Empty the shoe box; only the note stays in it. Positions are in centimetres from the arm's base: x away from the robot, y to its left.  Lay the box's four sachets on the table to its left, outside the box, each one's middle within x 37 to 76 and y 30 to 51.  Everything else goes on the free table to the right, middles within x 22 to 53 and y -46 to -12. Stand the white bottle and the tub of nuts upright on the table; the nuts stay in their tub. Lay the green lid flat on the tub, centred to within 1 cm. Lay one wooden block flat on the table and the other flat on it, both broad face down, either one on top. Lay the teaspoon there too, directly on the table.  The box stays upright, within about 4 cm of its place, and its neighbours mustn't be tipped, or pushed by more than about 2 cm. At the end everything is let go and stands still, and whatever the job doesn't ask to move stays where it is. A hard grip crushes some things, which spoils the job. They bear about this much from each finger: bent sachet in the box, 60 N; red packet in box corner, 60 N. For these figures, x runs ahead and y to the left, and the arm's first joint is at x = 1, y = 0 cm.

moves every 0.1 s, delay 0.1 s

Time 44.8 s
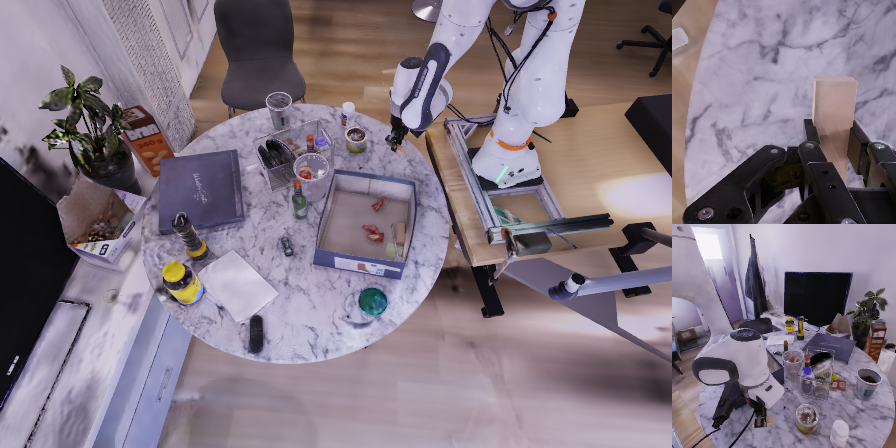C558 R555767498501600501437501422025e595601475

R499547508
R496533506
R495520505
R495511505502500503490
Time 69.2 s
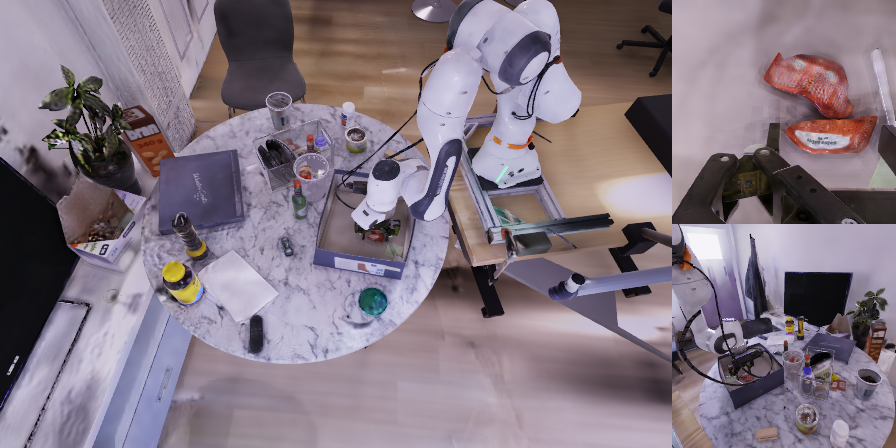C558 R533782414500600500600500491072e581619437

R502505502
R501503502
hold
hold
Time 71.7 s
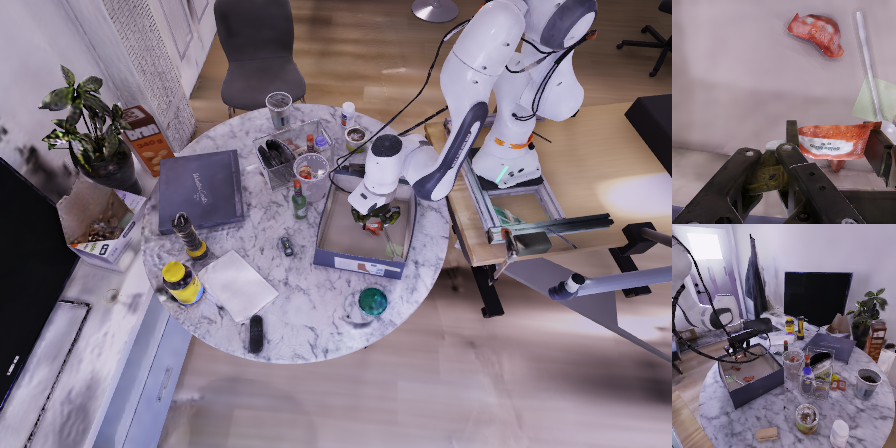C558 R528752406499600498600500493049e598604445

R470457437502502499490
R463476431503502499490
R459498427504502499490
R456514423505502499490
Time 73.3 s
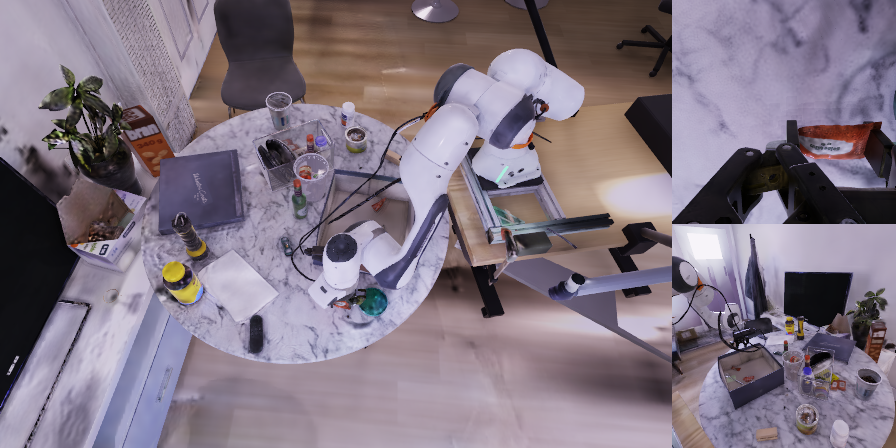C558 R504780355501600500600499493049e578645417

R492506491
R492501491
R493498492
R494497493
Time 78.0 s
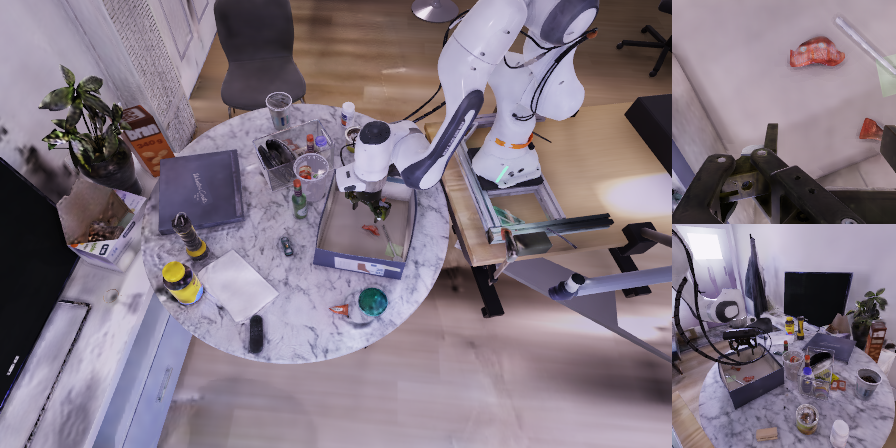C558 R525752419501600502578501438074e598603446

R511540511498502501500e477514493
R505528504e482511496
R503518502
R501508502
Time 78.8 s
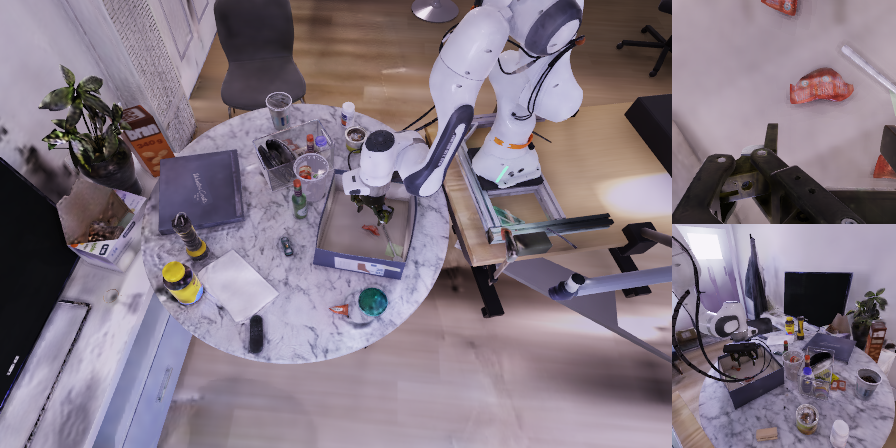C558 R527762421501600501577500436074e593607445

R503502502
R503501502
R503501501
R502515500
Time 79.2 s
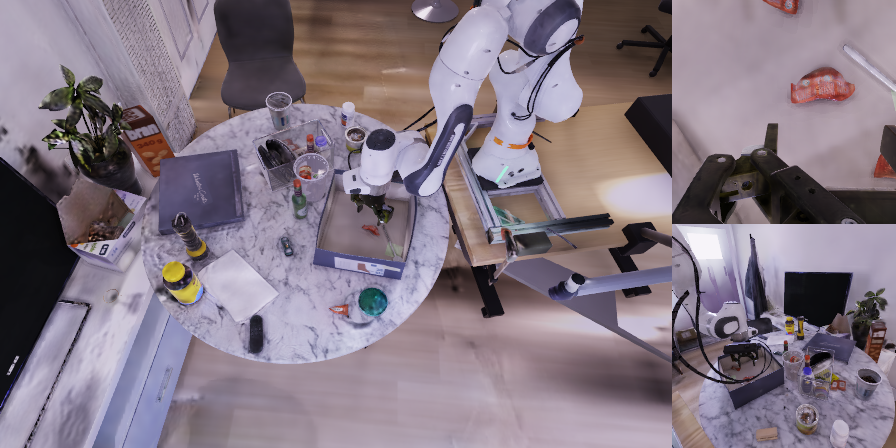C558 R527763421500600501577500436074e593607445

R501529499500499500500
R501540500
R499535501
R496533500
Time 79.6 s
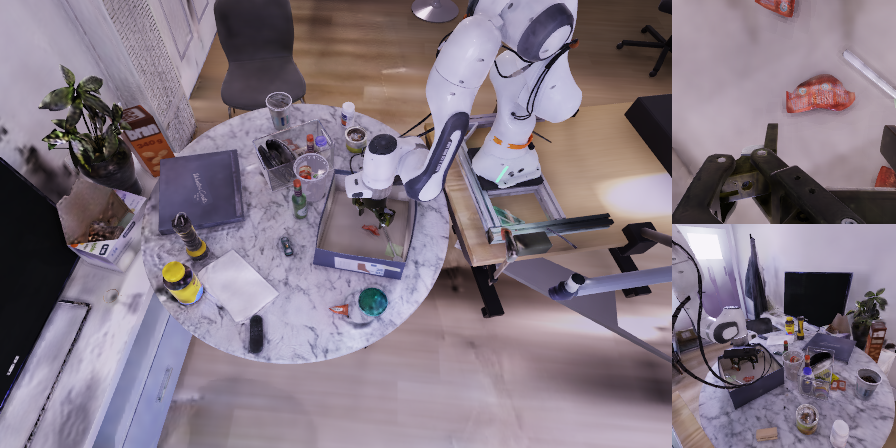C558 R529769422500600500578500437074e589610443

R493529497
R492526496
R492523496
R492520497
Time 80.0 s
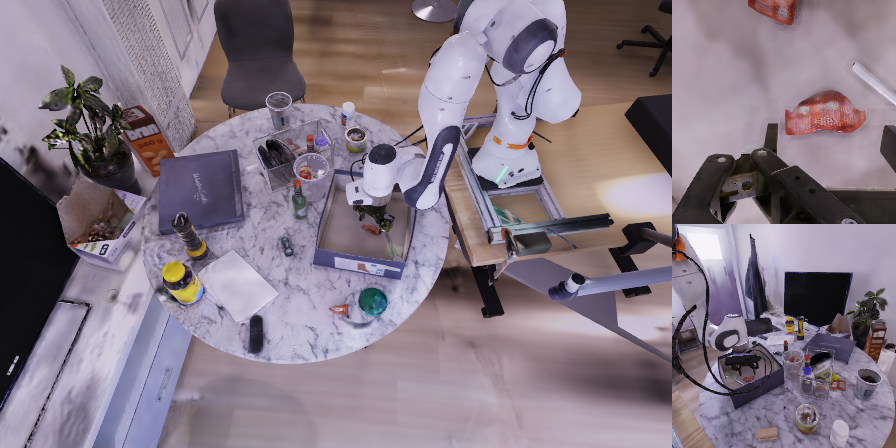C558 R530777422500600500578500437074e584615441

R493517497
R493515497
R493512496
R496509498
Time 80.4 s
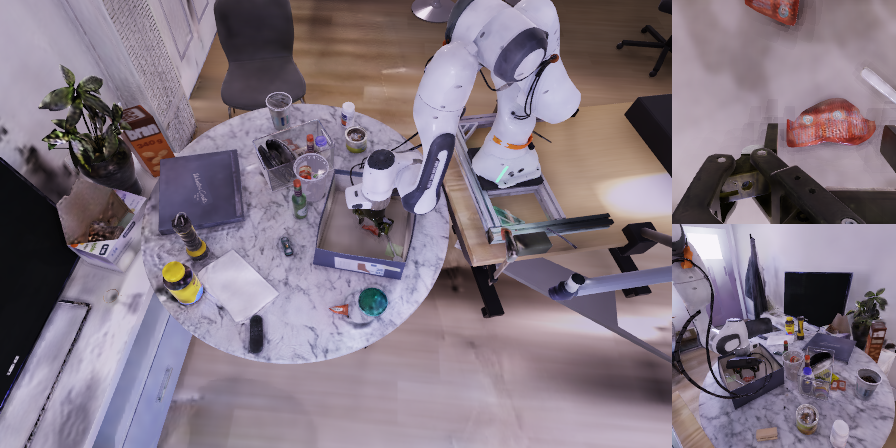C558 R530782422500600501578500437074e580619439

R498507499
R500505500
R500503500
R499502499
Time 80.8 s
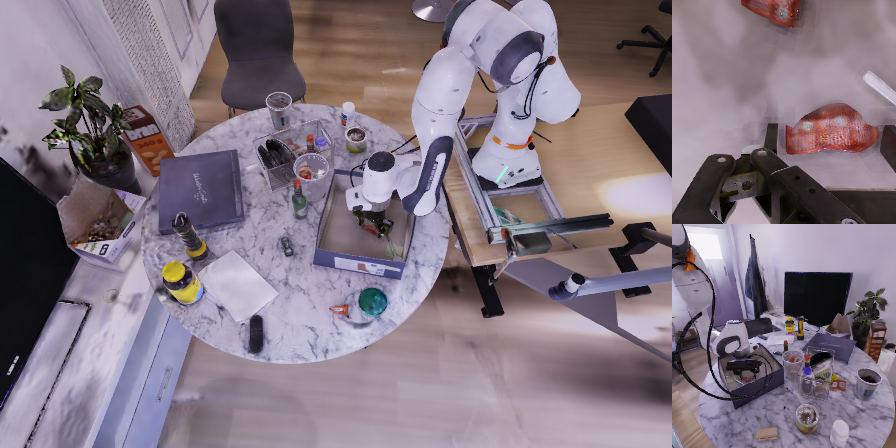C558 R530784422500600501578500437074e579620439

hold
hold
hold
hold
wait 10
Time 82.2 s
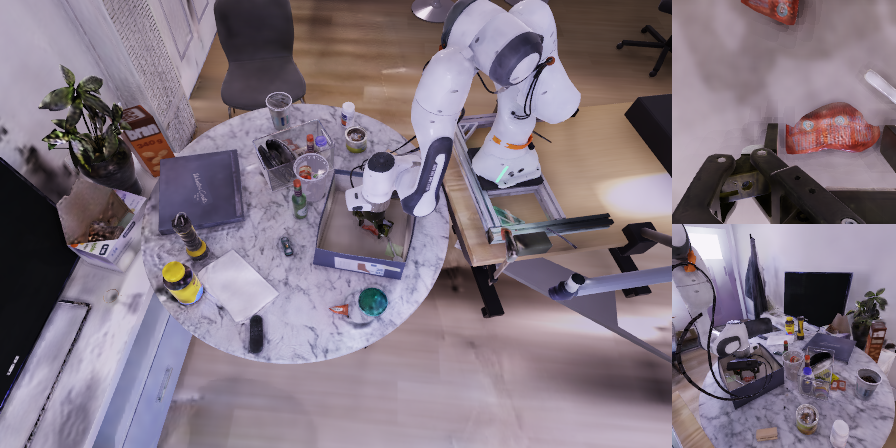C558 R530784422500600500578500437074e579620439

hold
R500500501500499500460
R500500501500499500460
R500500501500500500460
R500502503500500500460
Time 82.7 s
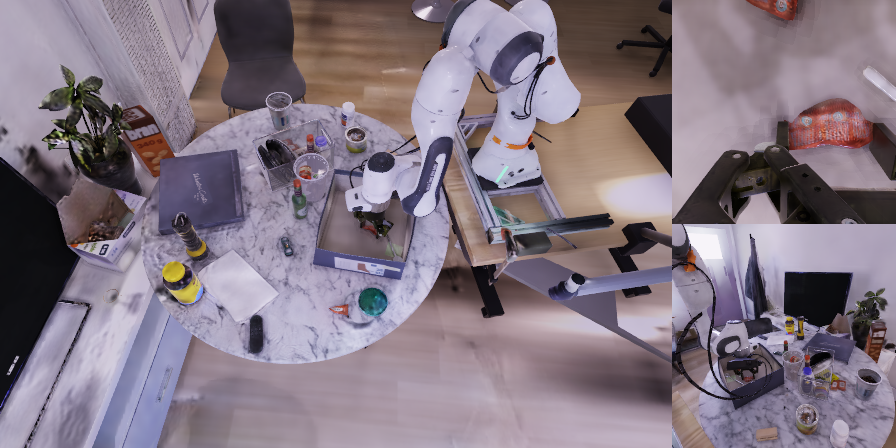C558 R529783421500600500578500438055e579620439

R501503504500501500460
R501503504500501500460
R501503505500501500460
R501503505
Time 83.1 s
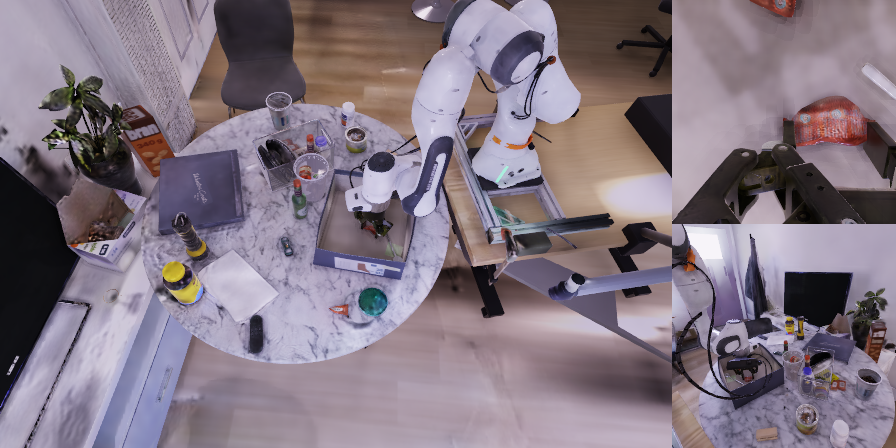C558 R529783421500600500578500438053e580620439

R501503505
R501503505
R501503505
R501503505
R501503505
R501503505
R501503505
R501503505
R501503505
R501503505
R501503505
R501492505
R501481505
R501462503
R502445502
R501427490501499499490
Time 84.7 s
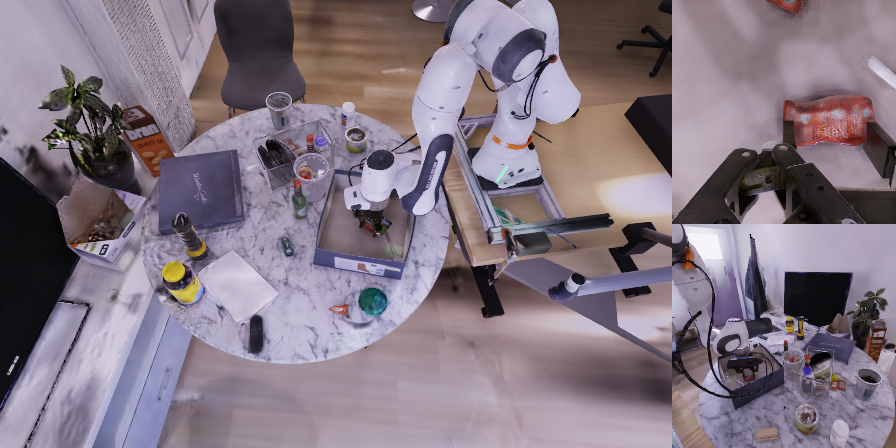C558 R527779421499600499578501437053e583616440

R501416479501497498490
R496419462501495498490
R490426450501493499490
R483437442501492499490
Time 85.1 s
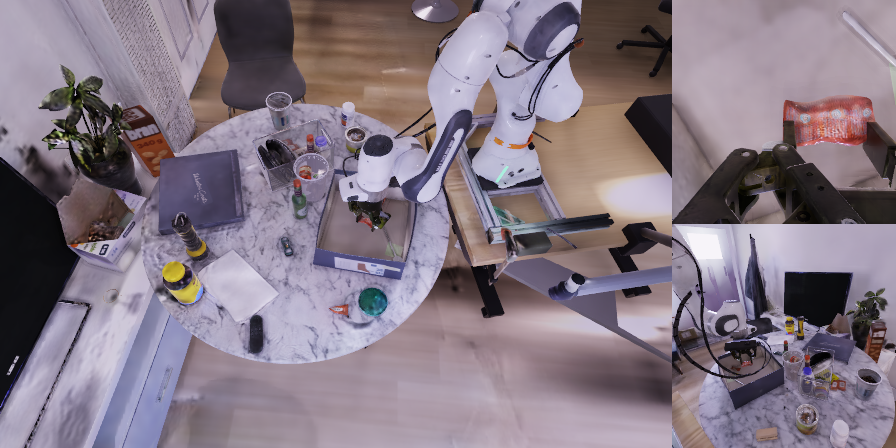C558 R523756410499600498582500442053e594607443

R477447439502491499490
R473452438503490499490
R470455437504489499490
R467463435504490499490
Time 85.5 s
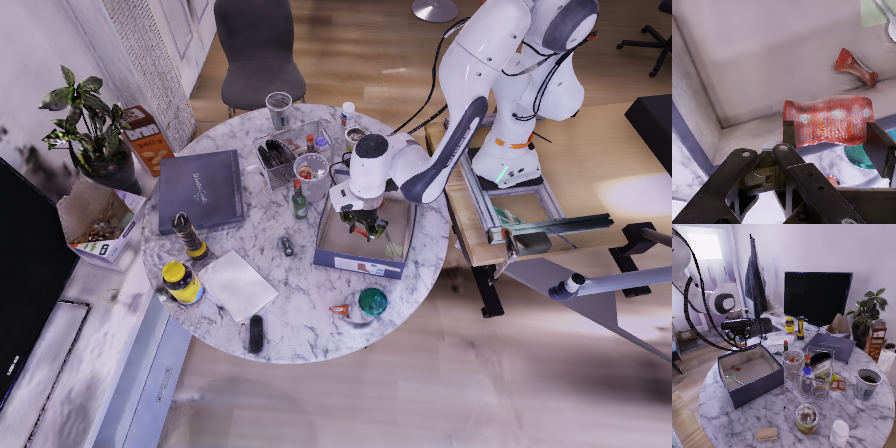C558 R516739389499600496588499452053e598606442

R464472432505491500490
R469512448505494500490
R475548463505496500490
R483578483505498499490
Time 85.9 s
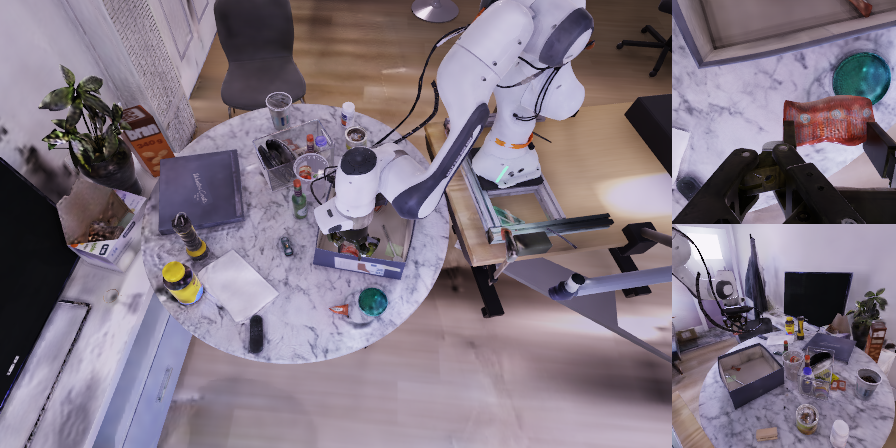C558 R510733372499600496591499460053e594610436

R487590494504500500490e461551470
R489585497
R490576499
R490561499
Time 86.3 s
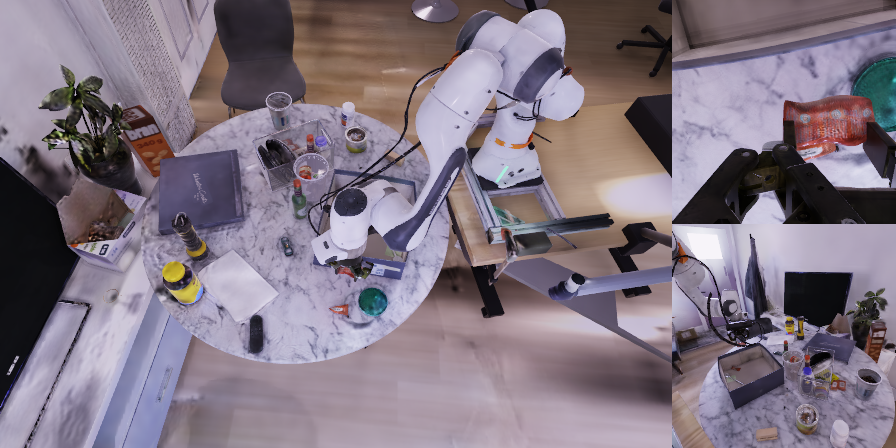C558 R508759369501600499592499461053e585623427

R491552498
R492541497
R492534496
R493524497
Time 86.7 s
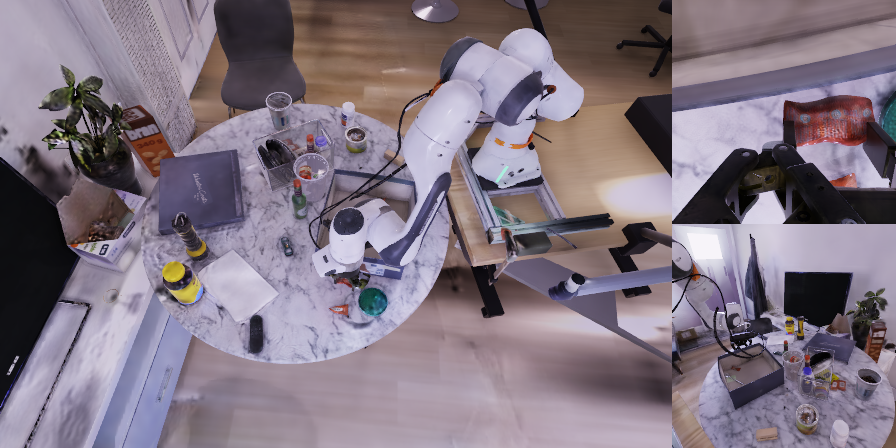C558 R508777370500600499592499461053e579634423

R493517497
R494510497
R494505497
R495501498
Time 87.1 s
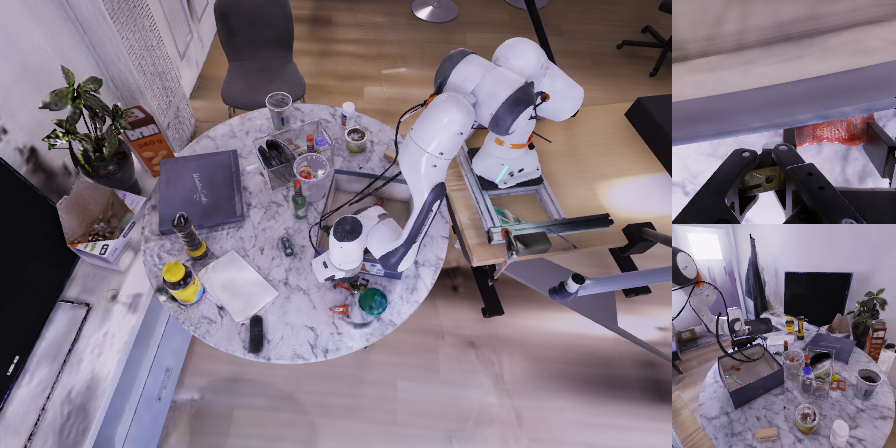C558 R507783369500600499592500461053e577639421

R495500498
R496499499
R496499499
R496499499
R497499499
R497499500
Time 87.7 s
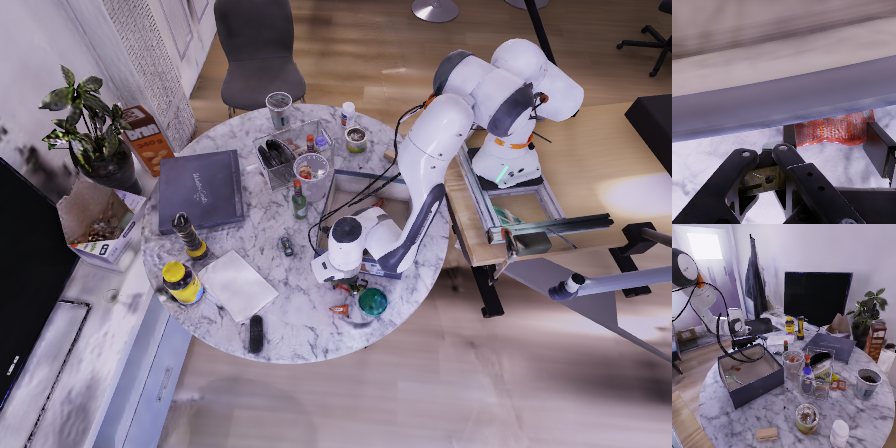C558 R506783369500600499592500461053e577639421

R498499500
hold
hold
hold
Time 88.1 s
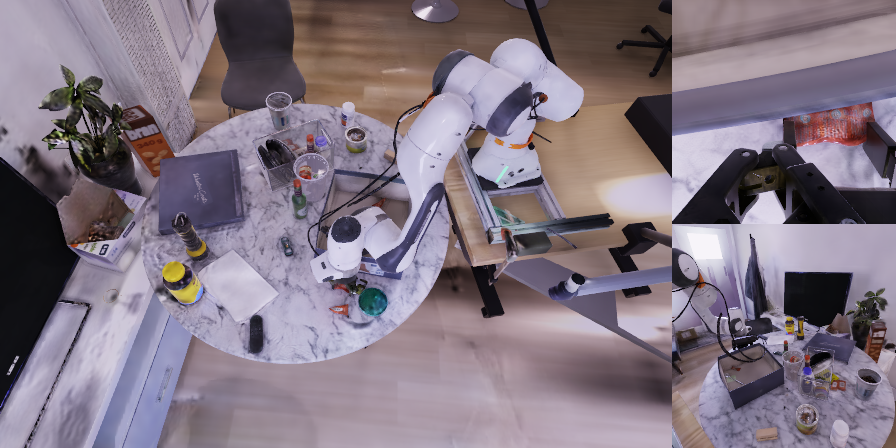C558 R506783369500600499592500460053e576639421

hold
hold
hold
R500500501501500500516
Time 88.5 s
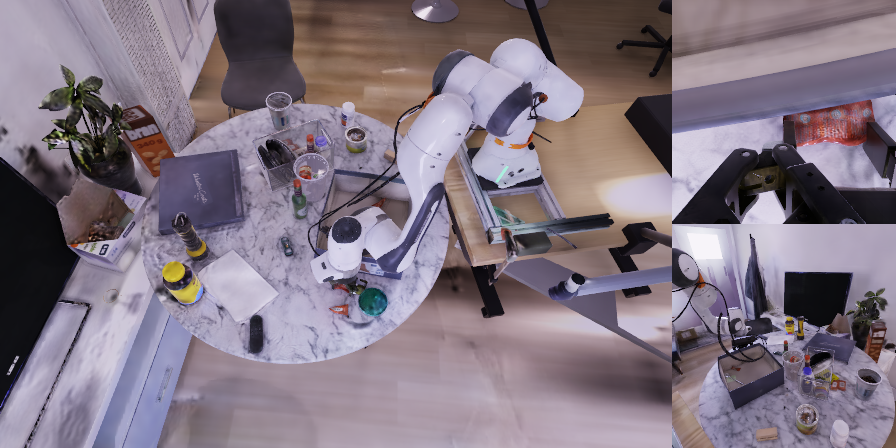C558 R506783369499600499592500460053e576639421

R500500501501500500516
R500500501501500500516
R500500501500500500509
hold
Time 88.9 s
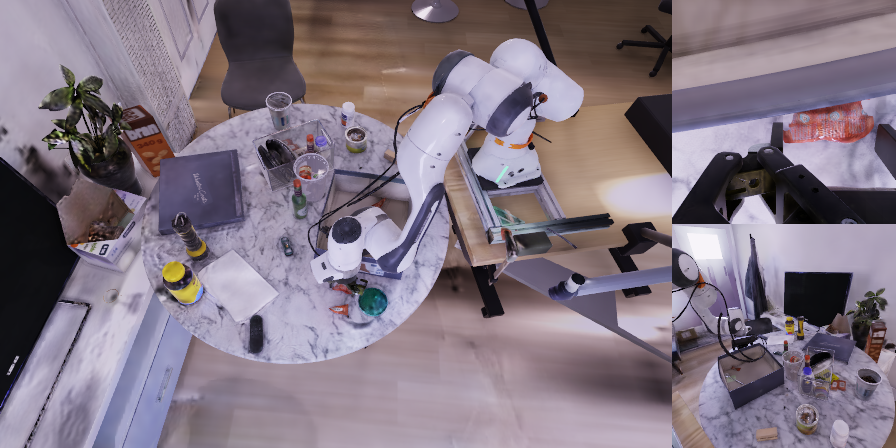C558 R506783369499600499592500460068e576639421

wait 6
R500489501
R500478501
R501459500
R503442501
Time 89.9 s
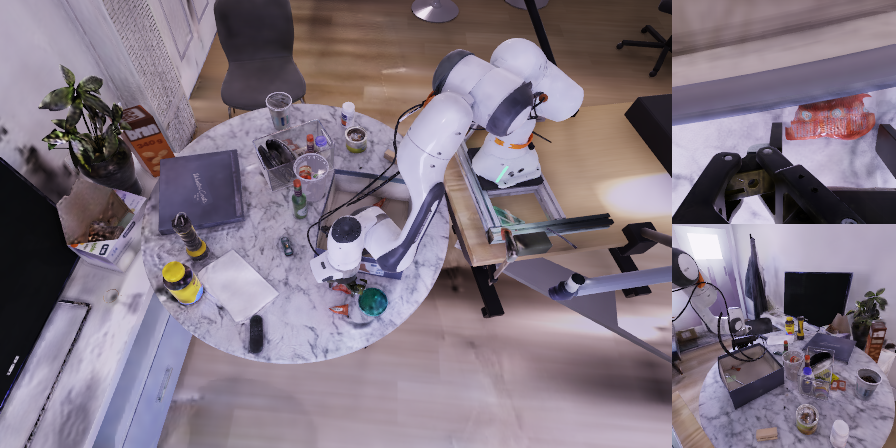C558 R505781369499600499592501460069e577638422

R506424503
R510412507
R515405516503500498500
R520404525504501498500
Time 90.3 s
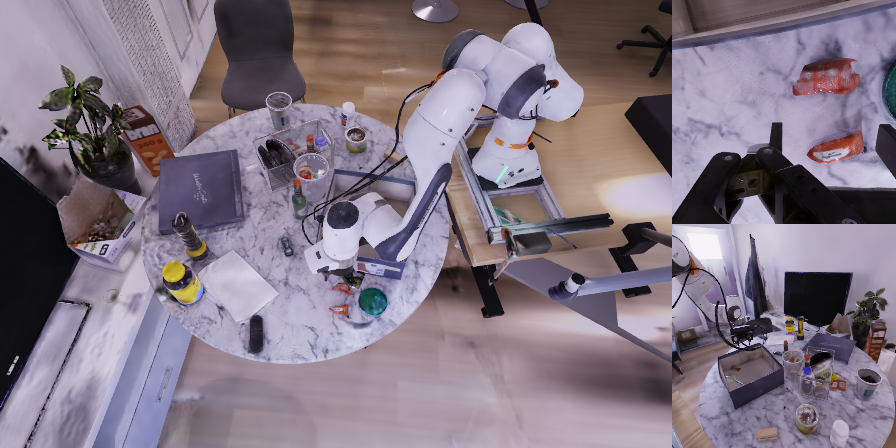C558 R502762367499600498592501460069e581628426

R529422547505502497500
R536441565506503497500
R543475581507504496500
R546501588508505496500
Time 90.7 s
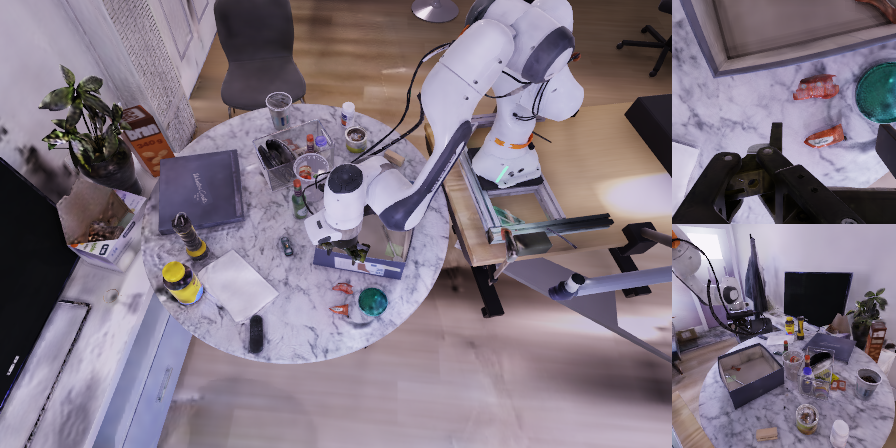C558 R506738381501600503590501457069e590613435

R548520589508506495500
R546529586508506495500
R543532583507506496500
R541531581506506497500
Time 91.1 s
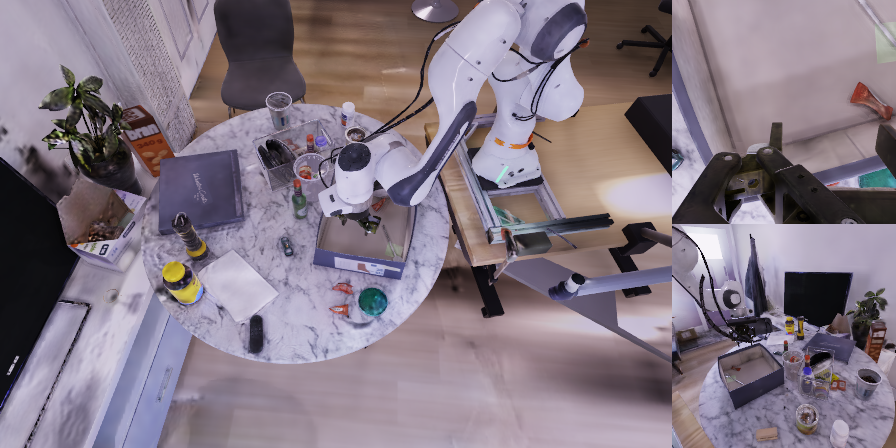C558 R517747407508599513588500452069e594607442

R539529577505505498500
R537527574505505498500
R534522564503504498500
R530519556502503499500e501493519
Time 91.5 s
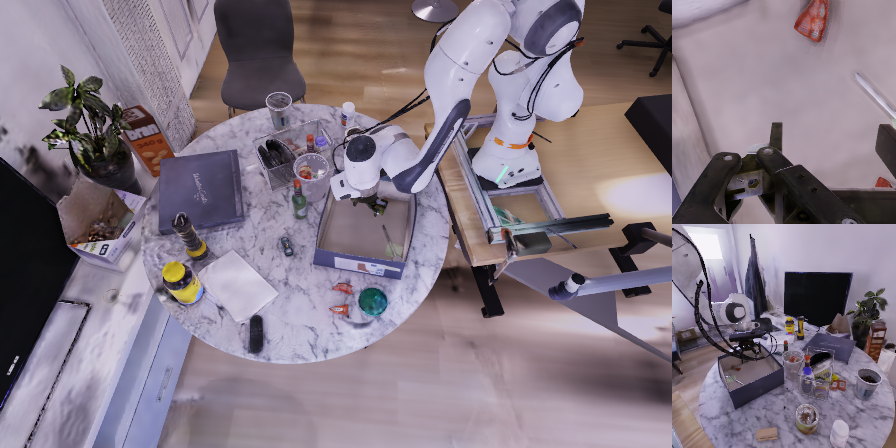C558 R525756428512597519585500447069e593607445

R525513543
R521510534500501500500
R517504518
R512499507
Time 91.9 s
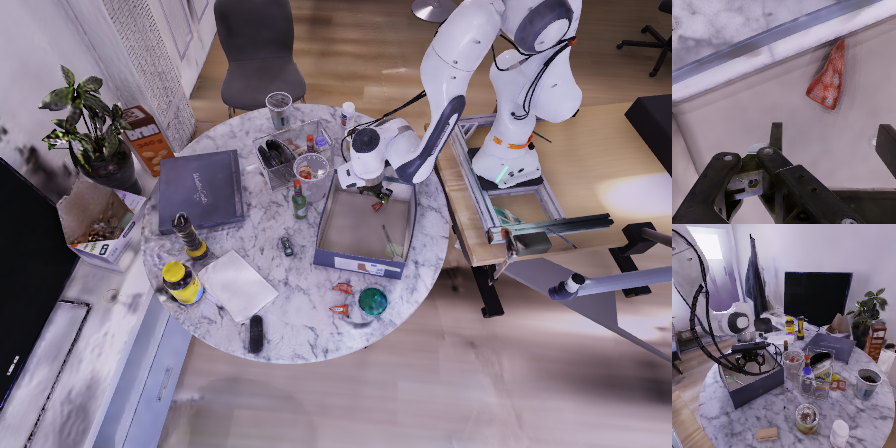C558 R531762442514597521583500445069e592607448

R509497500
R508496498
R507495498
R508495499
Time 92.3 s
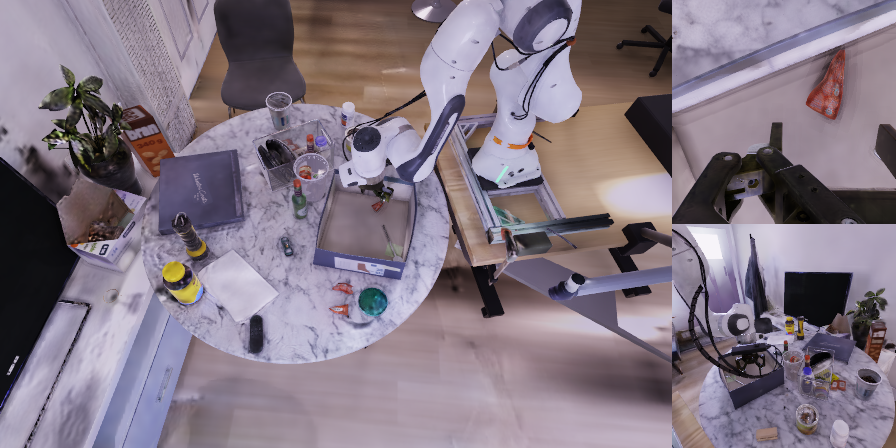C558 R532763443514597521583500445069e592606449

R507496499
R505497500
R503498500
hold
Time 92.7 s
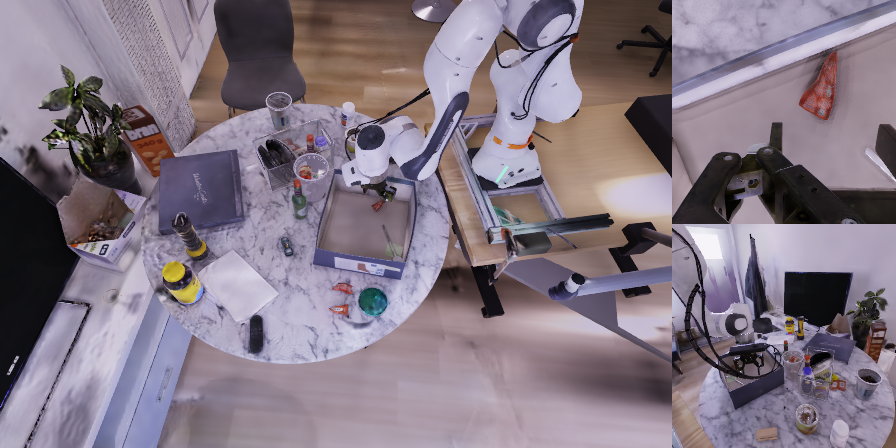C558 R533762443513597520584500445069e593605449

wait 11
R499501500
hold
hold
R498501500
R498501500
R499515502500499500484
